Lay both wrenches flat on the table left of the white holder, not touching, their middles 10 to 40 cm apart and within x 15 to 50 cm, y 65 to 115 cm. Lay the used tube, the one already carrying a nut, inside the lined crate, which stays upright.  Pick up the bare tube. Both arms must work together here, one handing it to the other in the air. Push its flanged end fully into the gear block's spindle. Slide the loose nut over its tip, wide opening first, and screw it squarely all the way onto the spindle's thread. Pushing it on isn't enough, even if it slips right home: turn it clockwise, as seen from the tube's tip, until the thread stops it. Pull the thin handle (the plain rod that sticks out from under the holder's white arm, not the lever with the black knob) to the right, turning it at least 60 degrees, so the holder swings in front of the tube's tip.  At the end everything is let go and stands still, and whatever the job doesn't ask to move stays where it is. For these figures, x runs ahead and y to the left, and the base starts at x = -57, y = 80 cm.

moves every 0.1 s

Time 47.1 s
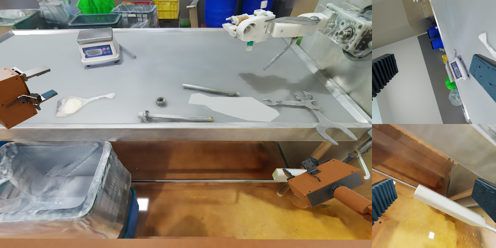C547 R599646333503563578588461528088e627646221 L388582378548511587464593508088e313577246 E500547

L529470503507519537500e492415529
L531473501507519537500e501415528
L533478498506520536500e509417527
L533486496505519535500e517422527
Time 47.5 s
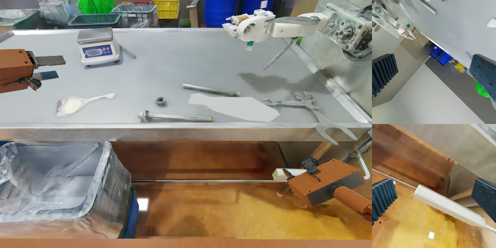C547 R599646333503563578588461528088e627646221 L400572378560529575431565530088e313547256 E500547

L531487494504518533500e523426524
L530490493503518532500e529431523
L527493493503517530500e533437521
L525496492502516528500e535444519
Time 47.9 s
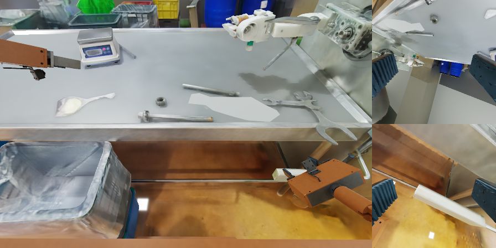C547 R599646333503563578588461528088e627646221 L414568374557557559420523556088e326515266 E500547

L523498492501515526500e537450517
L520499492501514524500e537456515
L517501493501512521500e535463512
L514501494500510518500e532470510
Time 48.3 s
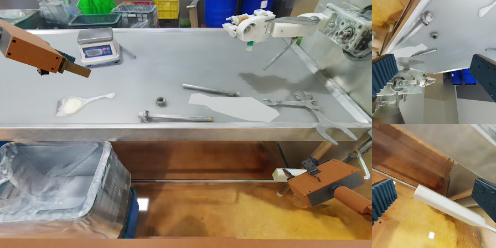C547 R599646333503563578588461528088e627646221 L422568370546573550429496571088e340498271 E500547

L512501494500508515500e528476508
L509501495500506512500e522482506
L506502497500504509500e516488505
L503501499500502505500e510493503
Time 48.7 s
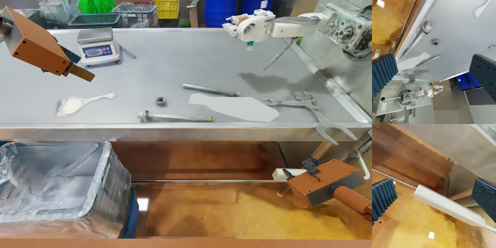C547 R599646333503563578588461528088e627646221 L426568368538580547437485576088e348491273 E500547

Le504497502
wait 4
R503499501500500499500e502499500
R512497503502502497500e510495498
R525493506504503493500e521489495
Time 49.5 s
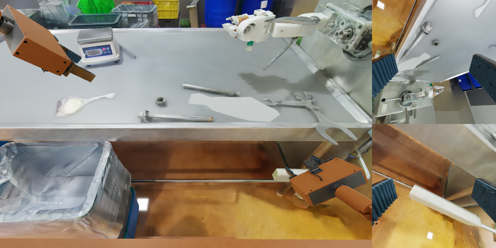C547 R602644334507561579587457525088e630645221 L426568368538580547438485577088e349490274 E500547

R537489509506503489500e532482494
R546482511508504486500e541475492
R552475512510503483500e547467492
R553466514512501480500e552459491
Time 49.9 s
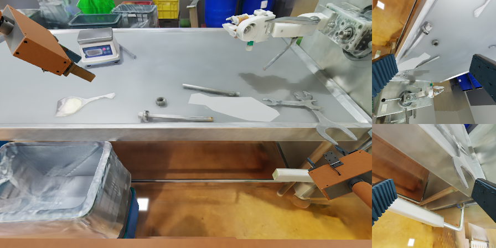C547 R622634340523545586576437514088e647633218 L426568368538580547438485577088e349490274 E500547

R551458514513499477500e554450493
R544451514513496475500e554441494
R534447514513492474500e553433496
R522445514512488473500e549424498
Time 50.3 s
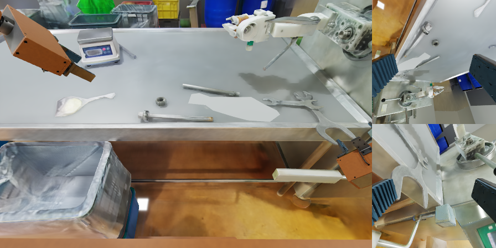C547 R639612346526517595547412503088e669607215 L426568368538580547438485577088e349490274 E500547

R509447513510485472500e543418502
R496452511507482472500e535414505
R486461508504479472500e526411507
R479472505500478472500e518409510
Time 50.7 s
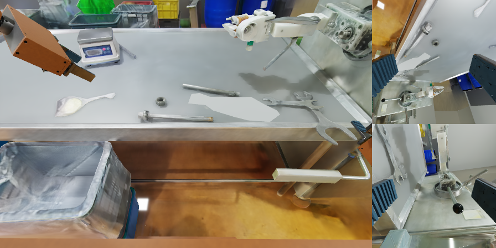C547 R635595350501503600508400503088e682572217 L426568368538580547438485577088e349490274 E500547

R474486501496478472500e509410514
R478488498496479472500e500414514
R477509493490479474500e493419517
R483513490489481476500e487425517
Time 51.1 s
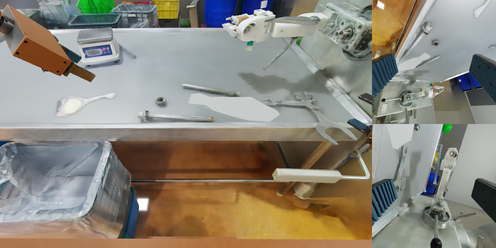C547 R625592349472517594468406508088e682537224 L426568368538580547438485577088e349490274 E500547

R489515489489484477500e483433517
R494517488488487479500e481443516
R499515488489490482500e481452514
R502512489491492486500e483463512
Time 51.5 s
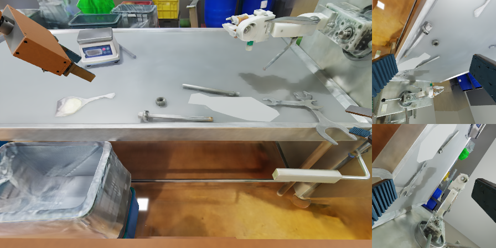C547 R622599344464541583441420514088e675515230 L426568368538580547438485577088e349490274 E500547

R503510492493494490500e487474509
R503506495496497494500e492485506
R501502498e497494502
hold
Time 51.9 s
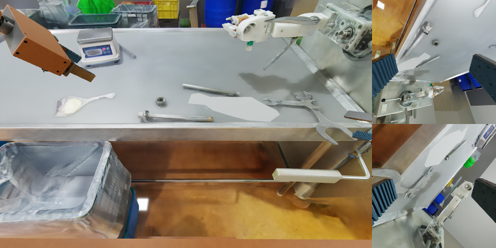C547 R623601342464548580435426516088e672509232 L426568368538580547438485577088e349490274 E500547

hold
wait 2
B504496494
B507493488
B510490484
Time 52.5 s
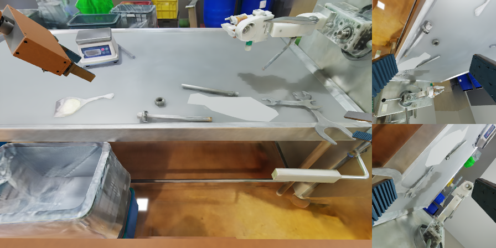C547 R624601342464549580435426516088e672509231 L427568369538580547438485577088e350490275 E500547

B513487481
B513487479
B514487479
B513487479
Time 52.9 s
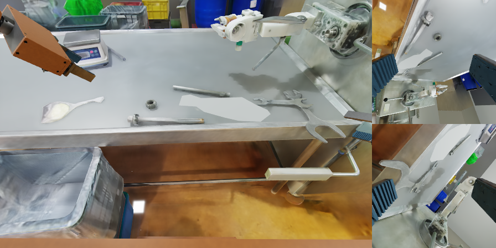C547 R628599343464549580435426516088e676507233 L431565371538580546438485577088e354488277 E500547

B513487479
B513487480
B514487480
B514487480
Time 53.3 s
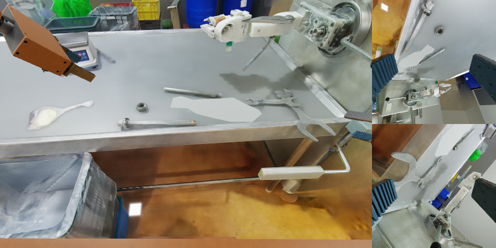C547 R625599341464549580435426516088e673507230 L427566367538580547438485577088e351488273 E500547

B514487480
B513486479
B513486479
B513487479
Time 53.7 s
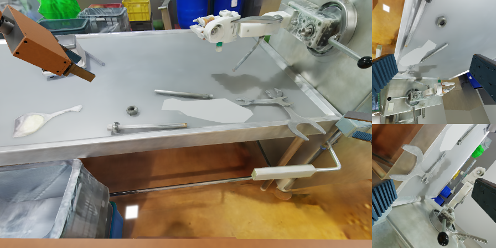C547 R627599340464549580435426516088e675507230 L429565367538580547438485577088e353488273 E500547

B514487480
B514487480
B514487480
B514487480
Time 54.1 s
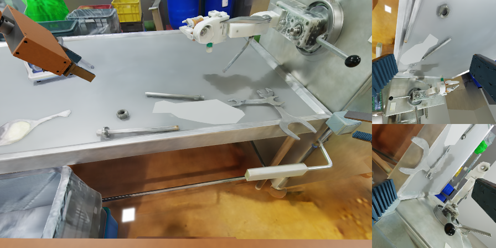C547 R623598342463549579435426515088e672506232 L425565367537580547437485576088e349487273 E500547

B513487479
B513487479
B513487479
B513487480
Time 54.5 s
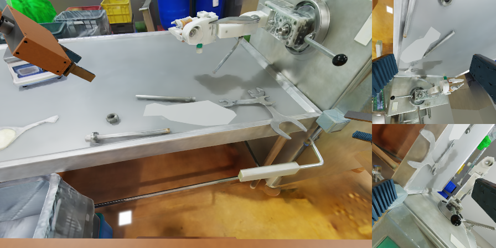C547 R626600343464549579435426515088e675508233 L429567369538580547437485576088e352489274 E500547

B514487480
B514487480
B514487480
B514487479
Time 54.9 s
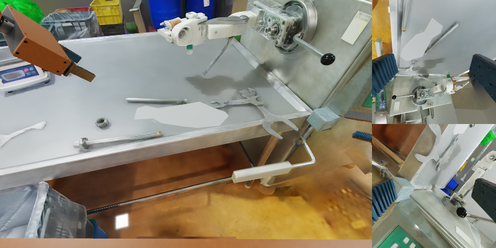C547 R626597343463549579435426515088e675505233 L429564368537580547437485576088e353486274 E500547

B513487479
B513487479
B513487479
B514487480
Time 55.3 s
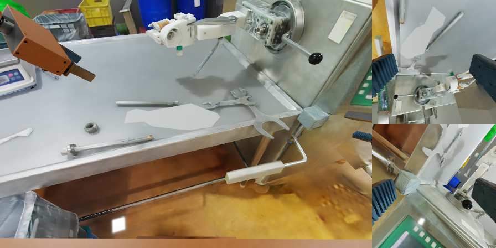C547 R620598341464549580435426516088e669506231 L423565368538580547438485577088e346487273 E500547

B514487480
B514487480
B514487480
B514487480
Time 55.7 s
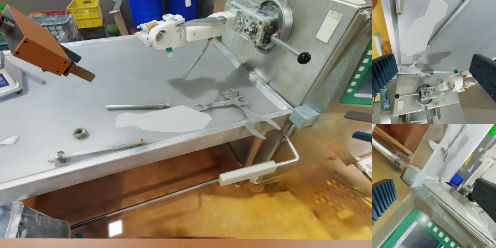C547 R627598341464549580435426516088e676505231 L430564367538580547438485577088e353487273 E500547

B513487480
B513487479
B513487479
B514487479
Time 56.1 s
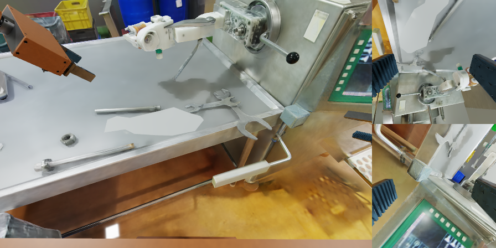C547 R626598342464549580435426516088e675506231 L429564368538580547438485577088e353487274 E500547

B514487479
B514487480
B514487480
B514487480
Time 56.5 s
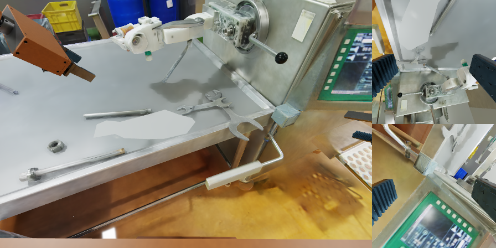C547 R628599338464549579435426515088e677507228 L431565364538580547437485576088e354488269 E500547

B514487480
B513487479
B513487479
B513487479
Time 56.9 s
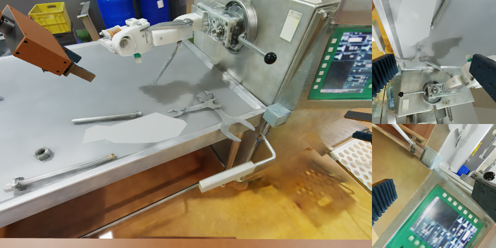C547 R630602340464549580435426516088e678509229 L433568366538580547438485577088e356490272 E500547

B514488479
B514488480
B514488480
B514487480
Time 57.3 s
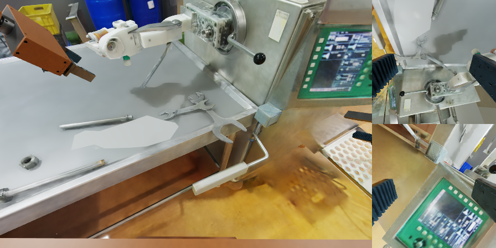C546 R625597343464549580435426516088e673505232 L428563369538580547438485577088e351486275 E500547

B514487480
B514487479
B514487479
B513487479
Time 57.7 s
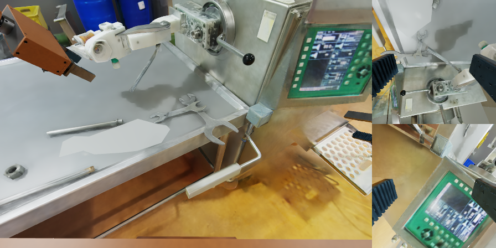C547 R621598341463549579435426515088e670506231 L423564366537580547437485576088e347487271 E500547

B513487479
B513487480
B514488480
B514488480
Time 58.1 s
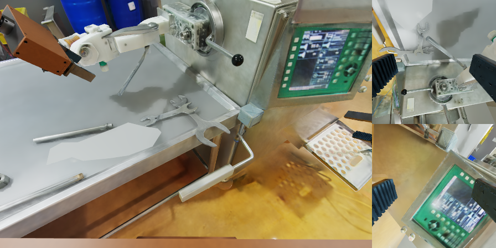C547 R628600344463549579435426515088e677508234 L430566369537580547437485576088e354489275 E500547

B514488480
B514487480
B514487479
B514487479
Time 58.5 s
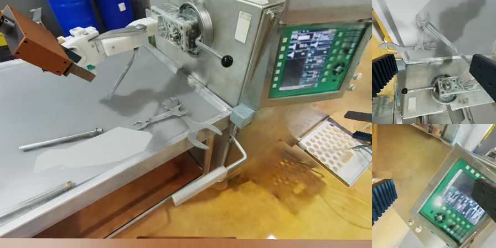C546 R627596342464549580435426516088e675504231 L429562368538580547438485577088e353485273 E500547

B514487479
B513487479
B513487480
B513488480
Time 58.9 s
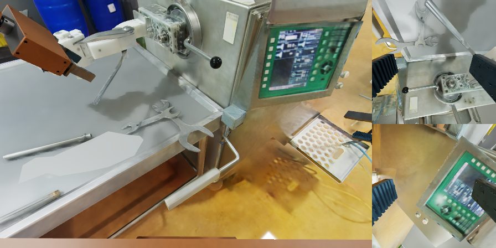C546 R626598342464549580435426516088e674506232 L428565369538580547438485577088e352487275 E500547

B514488480
B514488480
B514488479
B514487479
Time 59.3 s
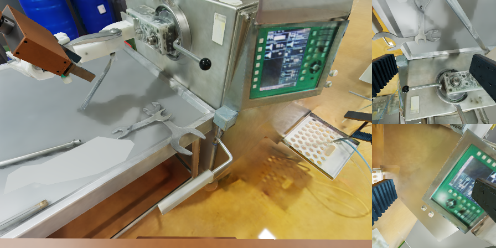C546 R627597342464549580435426516088e674505232 L429563369538580547438485577088e352486275 E500547

B510491485
B507494491
hold
hold
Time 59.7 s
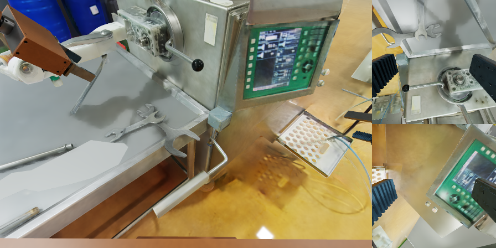C547 R623599335464549579435426515088e672507225 L426566361537580547437485576088e350488266 E500547

hold
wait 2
L501503502499501501500e502501505
L502514508498501504500e507504516
L503529515495502507500e513509532
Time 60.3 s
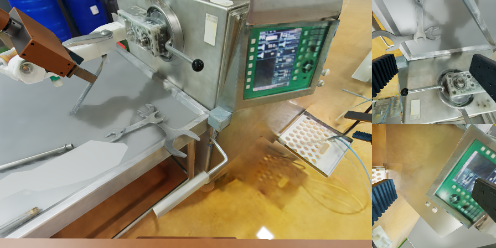C547 R623599335463549579435426515088e672507225 L426569363534583545439484577088e352490272 E500547

L507542519492504509500e519516545
L512554521491505510500e524525555
L517564520490505510500e528534561
L522572516488505510500e530544562
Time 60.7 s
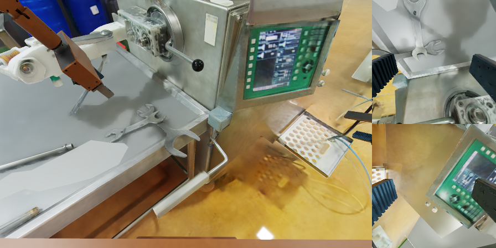C547 R623599335464549579435426515088e672507225 L431592372524592531447486583088e362501293 E500547

L527575511487505508500e531553560
L530575504488505506500e530558552
L529570498489504505500e528558543
L526561494490502503500e524553532
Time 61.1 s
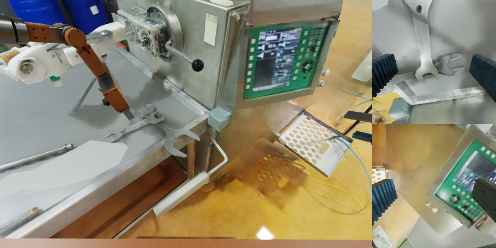C547 R623599335464549579435426515088e672507225 L442621374516598515453495588088e374522313 E500547

L521547492492501502500e518543522
L513529493495501501500e511527512
L506511497e505510505
L501502500
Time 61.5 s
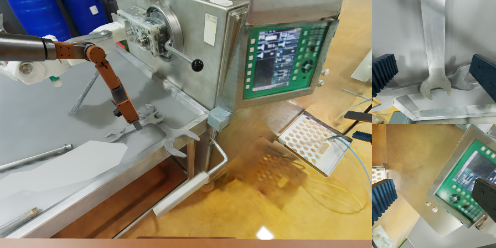C547 R623599335464549579435426515088e672507225 L447631372515599508454500589088e378532318 E500547

hold
hold
hold
L500502500500500500462
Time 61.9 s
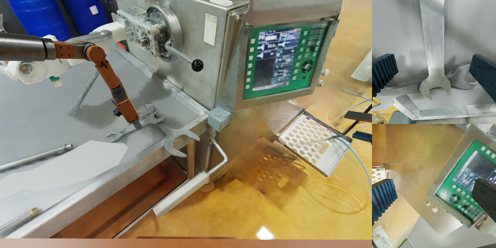C547 R623599335464549579435426515088e672507225 L447631372515598508454500589083e378533318 E500547

L500504500499499500462
L500504500499499500471
L500504500500499500484
L500504500500498500494
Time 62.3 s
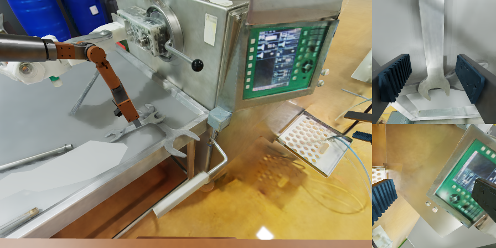C547 R623599335464549579435426515088e672507225 L447632373515598508452500588052e378533319 E500547

L500504500
L500503501
L500504500500499500500
L500504500
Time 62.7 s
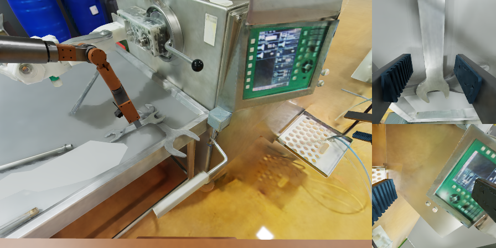C547 R623599335464549579435426515088e672507225 L447633373515598508451500587050e379534319 E500547

L500504500500499500500
L500504500
L500503500500499500500
L500504500
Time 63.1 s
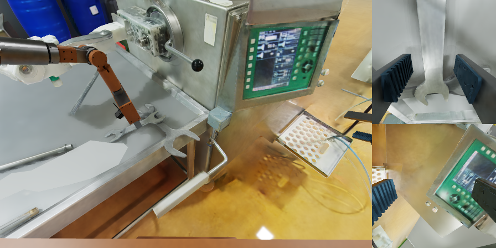C547 R623599335464549579435426515088e672507225 L447635373515598509449500586050e379534319 E500547

L500504500
L500504500
L500504500
L500504500
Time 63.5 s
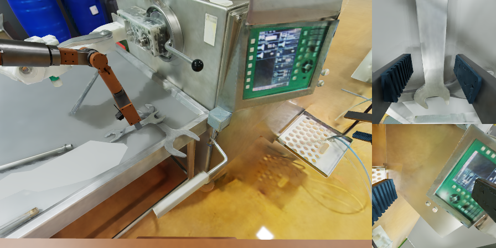C547 R623599335464549579435426515088e672507225 L447636373515598509449500586050e379535319 E500547

L500504500
L500504500
L500504500
L500504500
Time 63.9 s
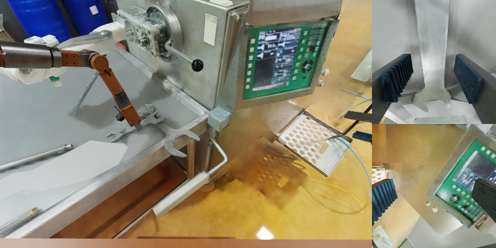C547 R623599335464549579435426515088e672507225 L447638373515598509449500586050e379536320 E500547

L500503500
L500503499
L500504499
L500504500
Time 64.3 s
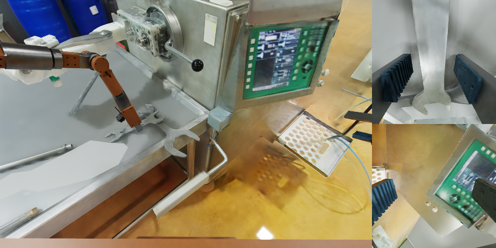C547 R623599335464549579435426515088e672507225 L447639373515598509449500586050e379537320 E500547

L500504500
L500503500
L500504500
L500504500
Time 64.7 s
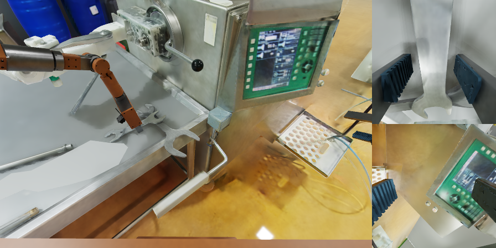C547 R623599335464549579435426515088e672507225 L447641373515598509449500586050e379538320 E500547

L500504500
L500504500
L500504500
L500504500
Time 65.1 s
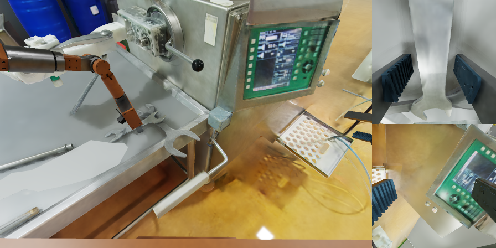C547 R623599335464549579435426515088e672507225 L447641373515598509449500586049e379538320 E500547

L500500500
L500500500
L500501499
L499499499
L499499499
hold
L500498500
L500495500
L500497500500500500460
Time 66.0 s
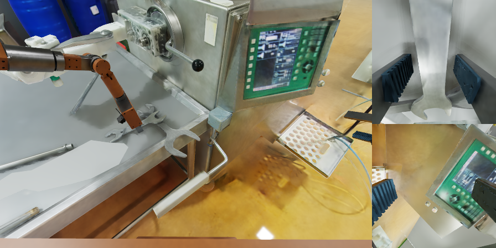C547 R623599335464549579435426515088e672507225 L447641373515599509449500586044e380538320 E500547

L500499500500500500460
L500500500500500500460
L500500500500500500471
L500500500500500500471
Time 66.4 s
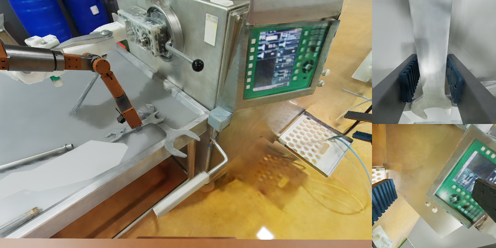C547 R623599335464549579435426515088e672507225 L447641373515599509449500586029e379536320 E500547

L500500500500500500471
L499478494
L497457488
L494450480
L492453472
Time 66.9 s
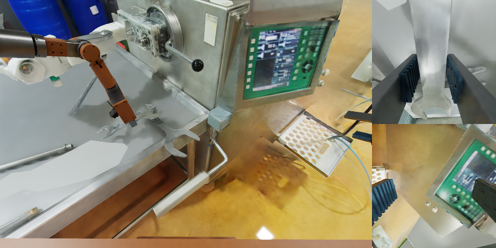C547 R623599335464549579435426515088e672507225 L445628367514599508450500586029e375528316 E500547

L491454469
L490454470
L491454469
L491454469
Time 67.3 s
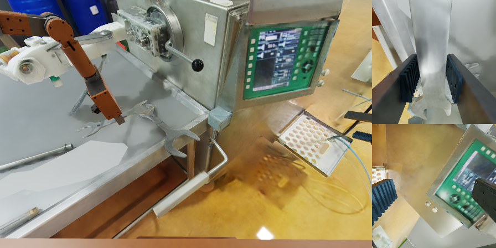C547 R623599335464549579435426515088e672507225 L441607351514599508450501586029e365514305 E500547

L491454469
L491454469
L491454469
L491454469
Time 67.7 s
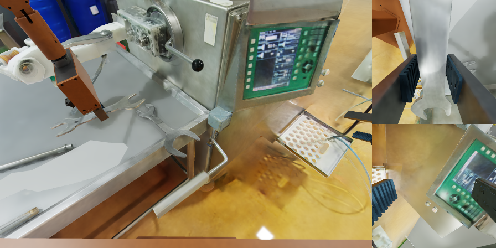C547 R623599335464549579435426515088e672507225 L437590339514599508450501586029e359506295 E500547

L495473483
L499492497
hold
hold
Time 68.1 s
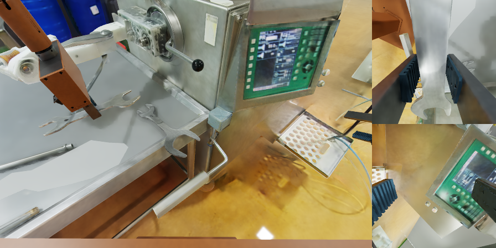C547 R623599335464549579435426515088e672507225 L436584334514599508450500586029e355504290 E500547

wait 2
L491498497e493502496
L467493489499498502490e476508484
L438488478498495504490e457517471
L419487468497494505490e444528458
